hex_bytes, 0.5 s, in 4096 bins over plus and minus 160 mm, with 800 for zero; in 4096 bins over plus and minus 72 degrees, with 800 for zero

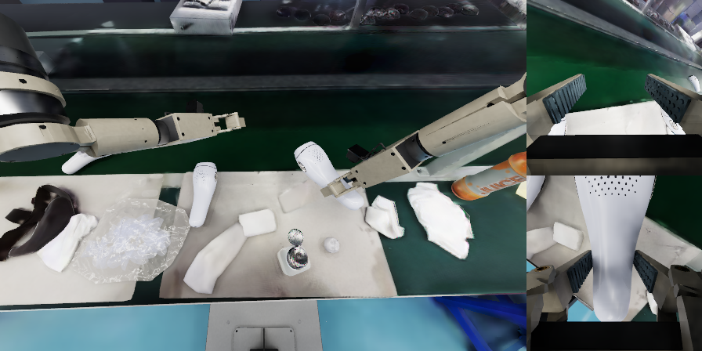R 166 385 168, -28 95 10, 81 18 55, 52. L -83 336 306, 43 63 65, 88 -45 -13, 74. Base. Head 0 63. Camera 526, 0 89 45, 100 0 0

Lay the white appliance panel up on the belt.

A0C46B36484A7C7A4ADA580080080080080080001B800800800800800
